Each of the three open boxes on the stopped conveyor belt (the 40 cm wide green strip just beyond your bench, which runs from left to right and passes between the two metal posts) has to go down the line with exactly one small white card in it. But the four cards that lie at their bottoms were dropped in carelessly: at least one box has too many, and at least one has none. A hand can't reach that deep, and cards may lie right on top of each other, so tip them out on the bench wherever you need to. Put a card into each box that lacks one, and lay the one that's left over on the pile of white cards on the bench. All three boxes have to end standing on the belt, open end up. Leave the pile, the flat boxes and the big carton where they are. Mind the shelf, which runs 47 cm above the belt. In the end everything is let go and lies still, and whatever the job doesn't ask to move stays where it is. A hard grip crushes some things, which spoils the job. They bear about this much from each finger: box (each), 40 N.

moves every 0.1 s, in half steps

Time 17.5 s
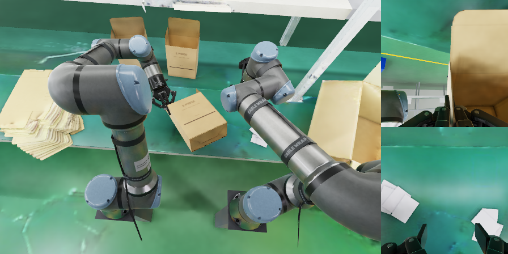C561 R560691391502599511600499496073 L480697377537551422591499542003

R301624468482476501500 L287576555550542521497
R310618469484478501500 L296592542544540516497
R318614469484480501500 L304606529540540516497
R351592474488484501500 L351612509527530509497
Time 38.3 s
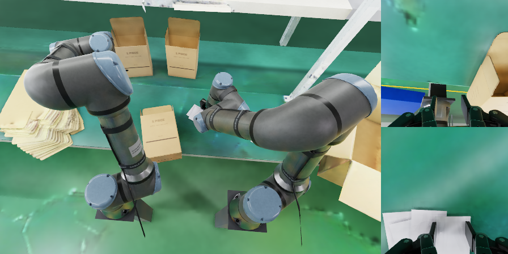C561 R530734397493600506578510438046 L420708393513571431598500519040

R500502500500500500521
R500502500500500500521
R500500500500500500512
hold
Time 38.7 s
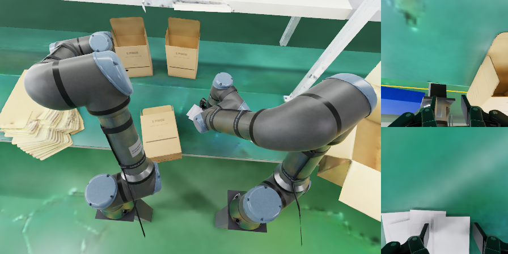C561 R530734396493600506578510438067 L420708393513571431598500519040

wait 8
R502502499
R503504497498500501500
R503504497
R503504497
R503504497
R503504497
R501504498
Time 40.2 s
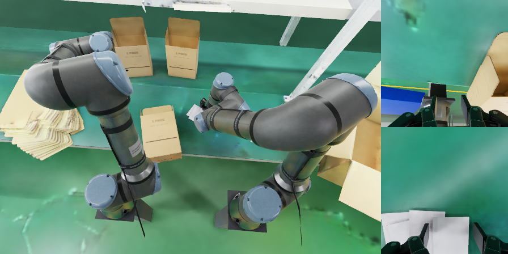C561 R531734396492600506578510438067 L420708393513571431598500519040

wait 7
R498496501
R499496502
R499496502
R499496502
hold
hold
hold
hold
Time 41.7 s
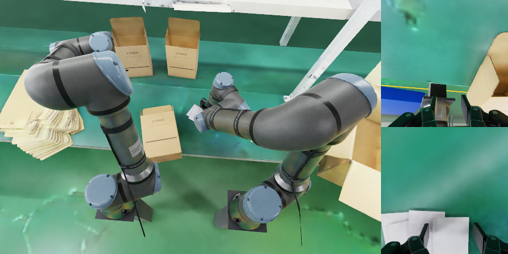C561 R531734396492600505578509438067 L420708393513571431598500519040

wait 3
R499502498
hold
R499502498502500499479
R500502500502500499479
R502502499502500499479
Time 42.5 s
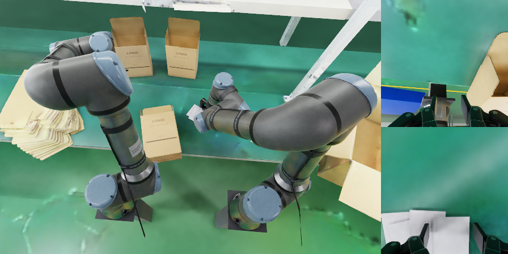C561 R531735396492600506578510438062 L420708393513571431598500519040

hold
R502500499500500500488
R500500500500500500494
R500500500500500500494
R500500500498500501494
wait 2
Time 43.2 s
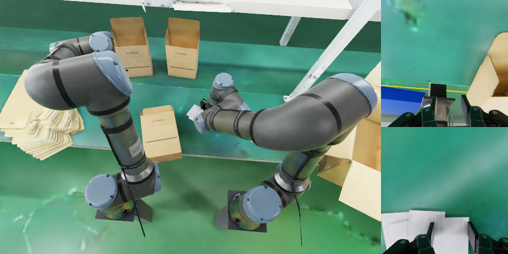C561 R531735396493600506578510438052 L420708393513571431598500519040

hold
hold
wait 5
R500490500
R500480500
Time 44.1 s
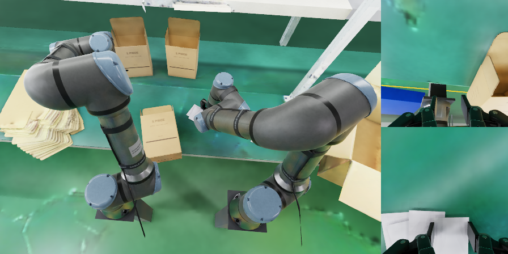C561 R531735396492600505578509438052 L420708393513571431598500519040

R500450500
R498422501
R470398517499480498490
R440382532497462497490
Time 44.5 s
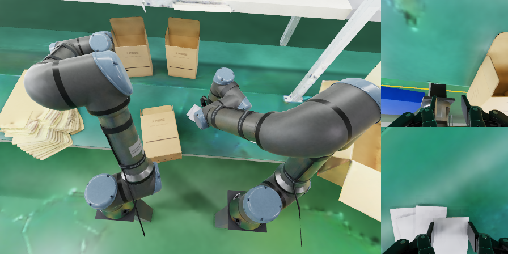C561 R531729396492600505578509438052 L420708393513571431598500519040

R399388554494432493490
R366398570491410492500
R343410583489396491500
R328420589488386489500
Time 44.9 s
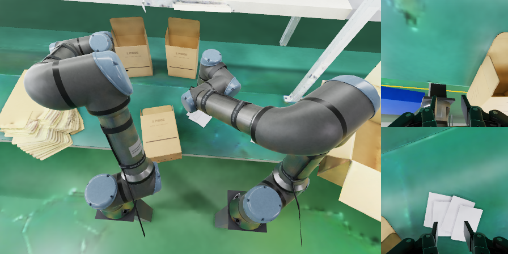C561 R516714405495600500595505468042 L420708393513571431598500519040

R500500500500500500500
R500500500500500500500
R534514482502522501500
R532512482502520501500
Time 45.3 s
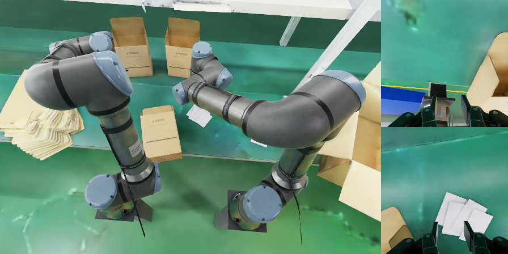C561 R511713407496600498597503478042 L420708393513571431598500519040

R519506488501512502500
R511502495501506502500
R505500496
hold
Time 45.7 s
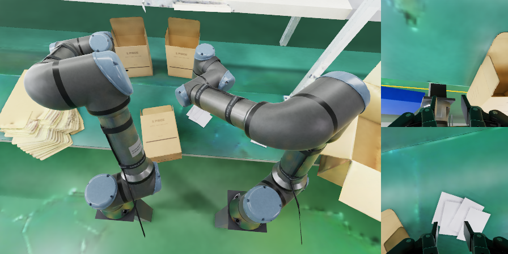C561 R513713406495600499597504474042 L420708393513571431598500519040

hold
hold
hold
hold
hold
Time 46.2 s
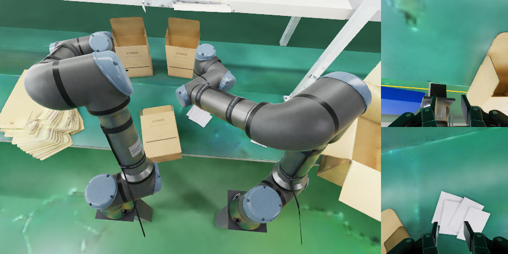C561 R513713406495600499596505474042 L420708393513571431598500519040

R512508492502508501511
R523516485503516503511
R553534468507536509526
R578550453510554512526
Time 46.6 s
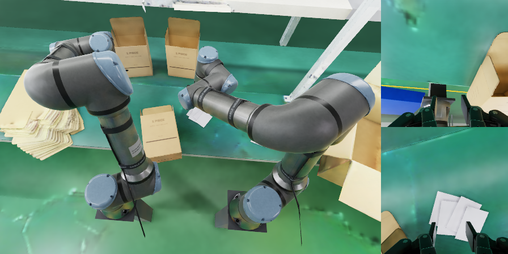C561 R516715404494600501594506468050 L420708393513571431598500519040

R579550450510556514526
R575546451510552512522
R553532466507536509513
R533520478505522505506
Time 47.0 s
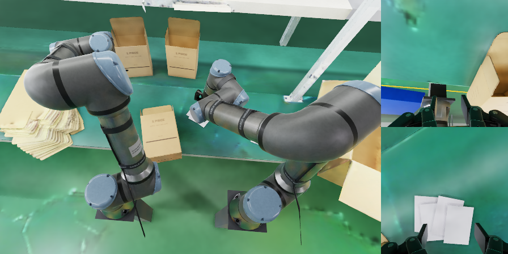C561 R525720399489599506585512449073 L420708393513571431598500519040

R519512488503512503500
R509506493502506501500
R506504498
hold
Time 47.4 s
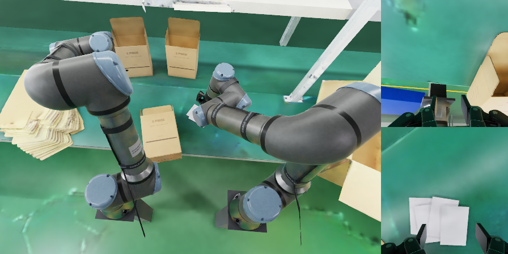C561 R526722398489599508583514446074 L420708393513571431598500519040

hold
hold
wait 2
R500516500498502501500
R501534498498506499500
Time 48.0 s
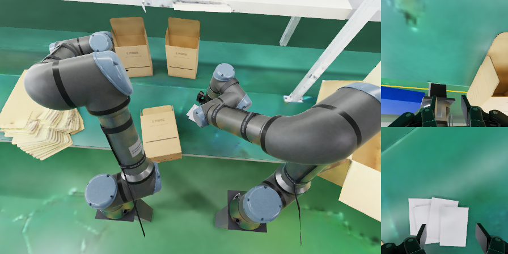C561 R527722398489599508583514446074 L420708393513571431598500519040

R503562497498510499494
R505584495497512497494
R503578497499510498493
R503566497499506498490
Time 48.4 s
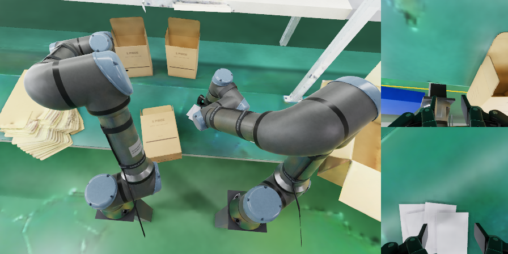C561 R527729398490599508581513442070 L420708393513571431598500519040

R501544498
R499526498
R499514498
R499508498
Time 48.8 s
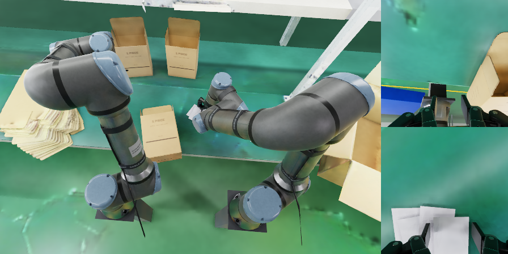C561 R527734398490599508580513441064 L420708393513571431598500519040

R499506498
R498504499
hold
hold
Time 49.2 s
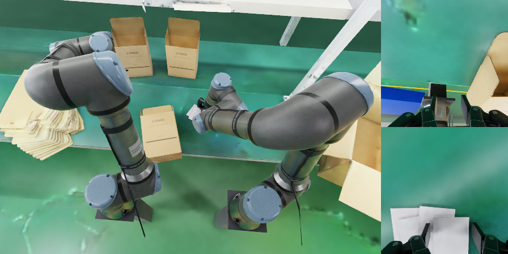C561 R527734398490599508580513441064 L420708393513571431598500519040

hold
R500500500500500500482
R500498500500500500482
R500498500500500500482
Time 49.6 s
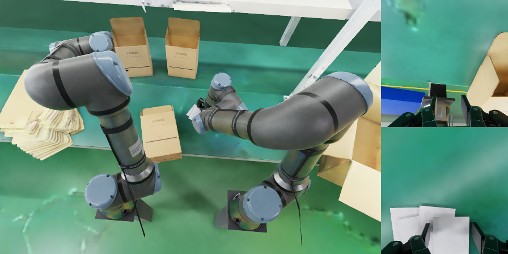C561 R527734397490599508580512441059 L420708393513571431598500519040

hold
R500498500500500500491
R500498500500500500494
R500498500500500500494
R500498500500500500494
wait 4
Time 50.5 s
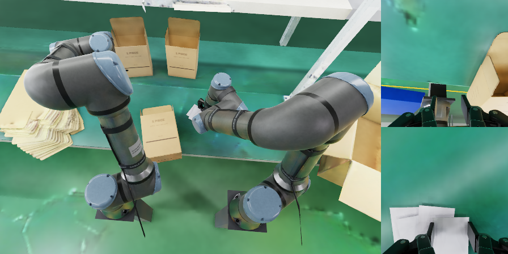C561 R527734397491599508580512441052 L420708393513571431598500519040

R501490502
R501478502
R499444502
R497412503500498500490
R459392522497472497490
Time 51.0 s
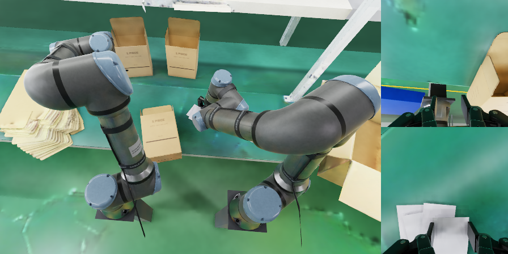C561 R527729398491599508580512442052 L420708393513571431598500519040

R425382542494446493490
R381388565488416489490
R349398583485394485490
R326412589483384484490
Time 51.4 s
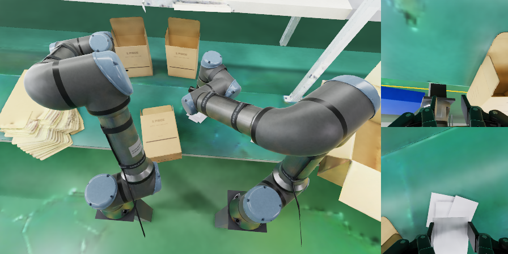C561 R515715405493600502594507467052 L420708393513571431598500519040

R312424591483382484490
R296444573480402487490
R287462555478422490490
R280486532477450492490
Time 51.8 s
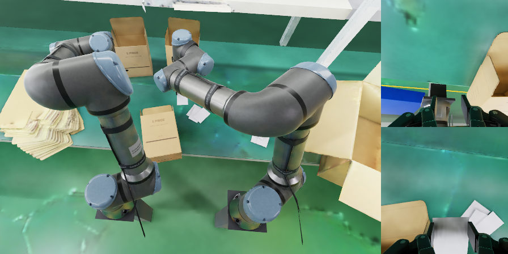C561 R491707415500600492600501509052 L420708393513571431598500519040

R275504513473470493490
R307548487469484492490
R339586467465492493490
R393616452462498492490
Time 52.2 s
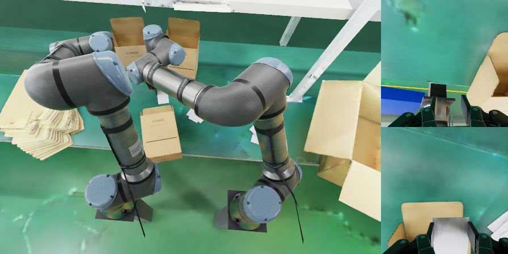C561 R469709415504598483598500518052 L420708393513571431598500519040

R436634443462500492490
R469620449469500494490
R486600458476500495490
R496570472484500496490
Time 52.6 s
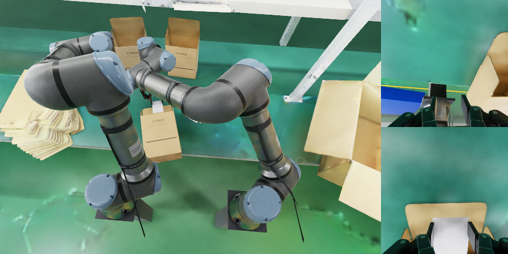C561 R461724409507594468598499518052 L420708393513571431598500519040

R499544484491500498490
R499526490
R500516494
R501512496
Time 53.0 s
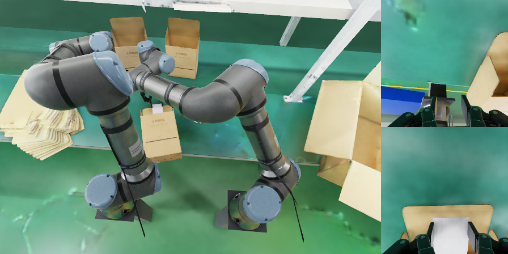C561 R461728407507594466598500518052 L420708393513571431598500519040

R501510498
R501508498
R501504498
hold
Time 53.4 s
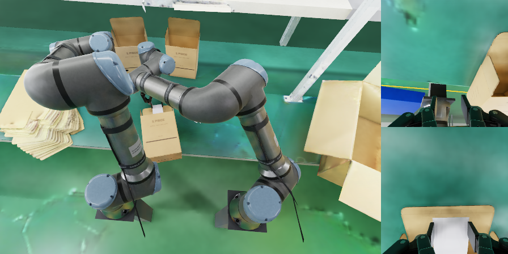C561 R461729407507593465598499518052 L420708393513571431598500519040

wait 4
R502500491498500499490
R503502480494500500490
R506508448487498498490
R508512421480498495490
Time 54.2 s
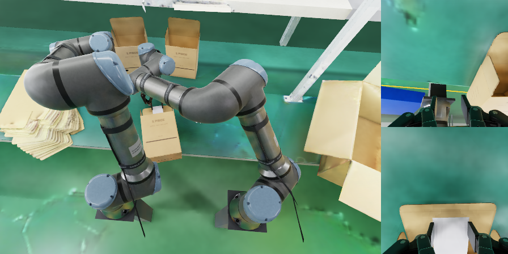C561 R462730404508592463598499519052 L420708393513571431598500519040

R511514407480498495490
R513514401480498497490
R512510418487500498490
R511508437491500498490
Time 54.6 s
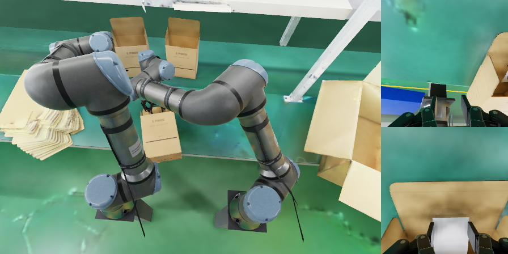C561 R463732393510589456598499519052 L420708393513571431598500519040

R507504460496500499514
R504500476498500499511
R503498489498500501511
R500498494500500500511
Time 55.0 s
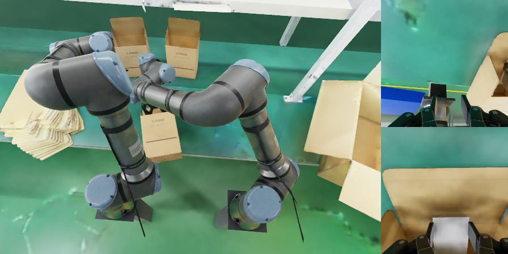C561 R464732390510588454598499520054 L420708393513571431598500519040

R499496498500500500509
hold
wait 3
R499494511
R497490520
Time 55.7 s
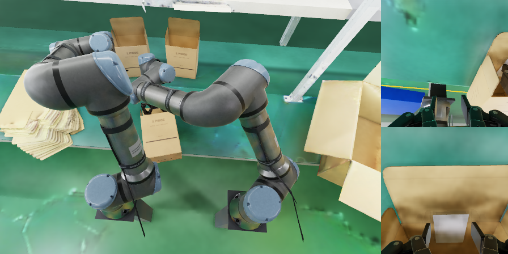C561 R464731389510588454598499520063 L420708393513571431598500519040

R491476548507500502500
R490464576511500503500
R500448615531500506500
R508434645548500509500
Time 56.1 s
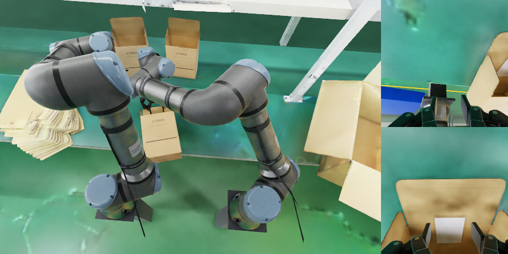C561 R463727397509591459598499520063 L420708393513571431598500519040

R561440641555500511505 L520500503
R606444630558500513505 L540500507
R655462597553508510508 L590500516
R687476571546514510508 L634500524
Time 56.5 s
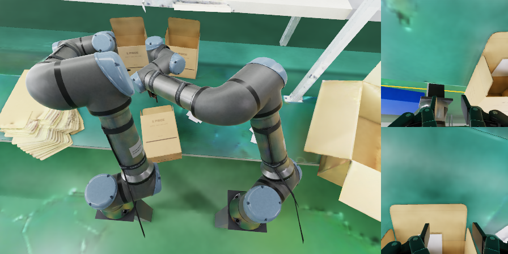C561 R473720413504598481598499519067 L424708393513571431598500519040

R703490531540542507506 L639500527
R710500500533568507500 L630500525
R707508468527598509500 L592500517
R702514444522620510500 L559500510
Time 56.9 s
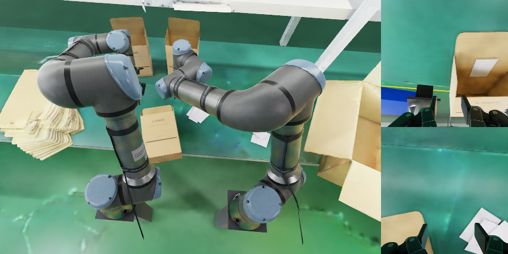C561 R497719415498600496600501494071 L439708396513571431598500519040

R687516434518626512500 L533500505
R673516429514626513500 L516500504
R639514441509604510500 L507500502
R609512452507584509500
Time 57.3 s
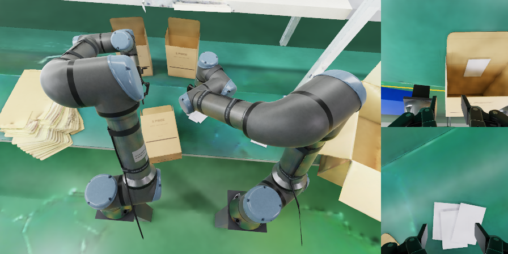C561 R516721408494600504587507451071 L443708397513571431598500519040

R572510469504554505500 L496500499
R544506481503534503500 L494500500
R524504489502518501500 L494500500
R513504494500508500500 L494500500
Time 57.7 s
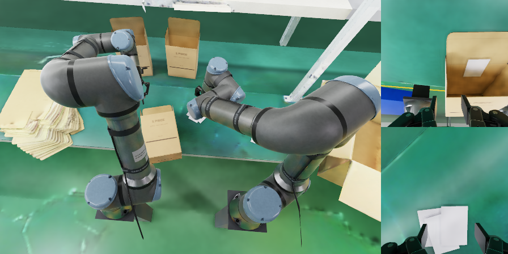C561 R524722404493600507574510433071 L443708397513571431598500519040

R508504498 L496500499
R506502498
R504502499
hold
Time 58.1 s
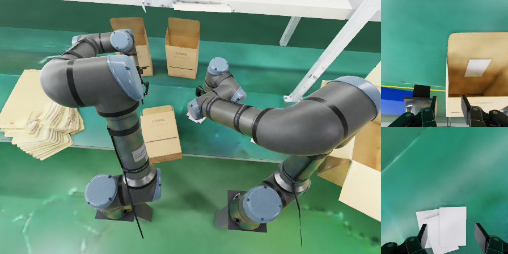C561 R525722404493600507573510432071 L442708397513571431598500519040

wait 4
R498518501 L502508493
R498536501 L502518487
R500562500502498501500 L507542467
R499582498 L509562452
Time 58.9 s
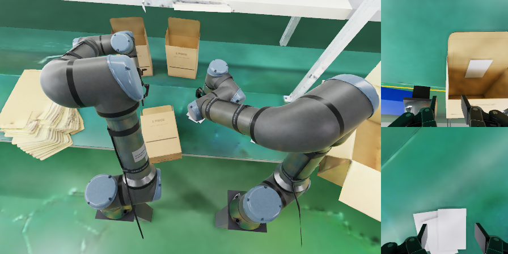C561 R525725404493600507573510433071 L442710395513571431598500519040

R499576498502498501496 L514578432500500500492
R499562498 L516586418500500500492
R500540500 L516578418500500500479
R500524500 L514568425500500500479
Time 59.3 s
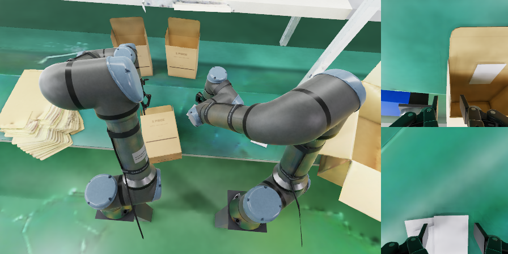C561 R525733404493599508574510433068 L444720386513571431598500519034

R500512500 L511550443500500500479
R500506500 L507536460500500500483
L505522476500500500490
L502512487
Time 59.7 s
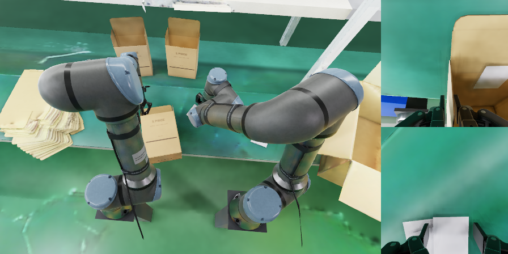C561 R525734404493599508574511433067 L445725381513571431598500519016

L502506493
hold
hold
hold
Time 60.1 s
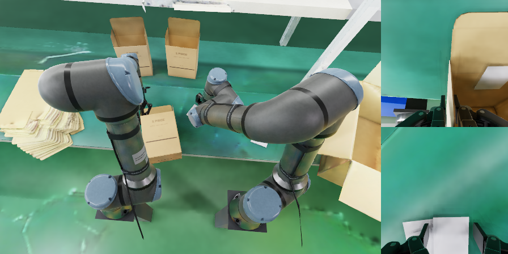C561 R525734404493599508574511433067 L445725380513571431598500519015

hold
hold
R500500500500500500478 L499498502500500500485
R500500500500500500478 L499496502500500500485
R500500500500500500478 L499496502500500500485
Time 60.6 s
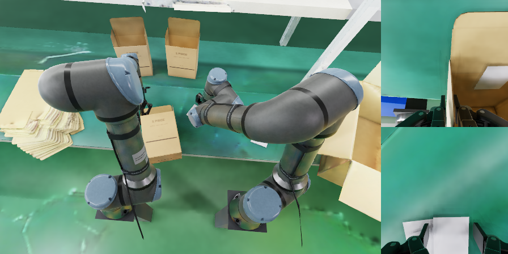C561 R525734404493599508574511433063 L445725380513571431598500519011

L499494502
R500500500500500500488 L498496501500500500493
hold
R501502498
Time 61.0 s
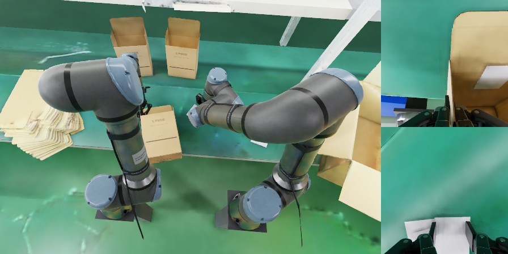C561 R525734404492599508574511433047 L445725380513571430598500519003

R501502498
R501502498
R501502498
R503502497
R503502497
R503502497
R503502497
R503502497498500499521
R503502497498500499521
R503502495498500501521
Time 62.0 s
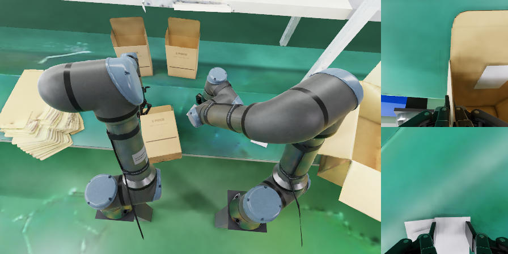C561 R525734404492599508574511433051 L445725380513571431598500519003

R503504495500500500521
R501502498500500500512
hold
hold
